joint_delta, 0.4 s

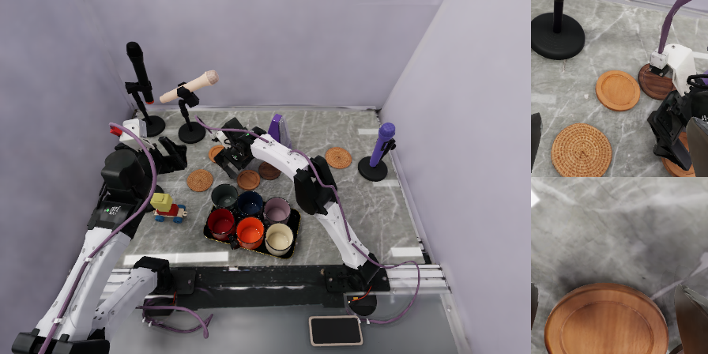R joints 43 143 128 -49 -6 -8, 407 87 42, 27 37 -89, 80 -60 -1, 85. L joints -11 45 46 -11 -5 -16, 305 258 295, 98 -9 -18, -4 -96 27, 89. Camera -124 7 858, 51 -3 -86, -2 -100 2

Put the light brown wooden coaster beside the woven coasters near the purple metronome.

R502499457520510503501
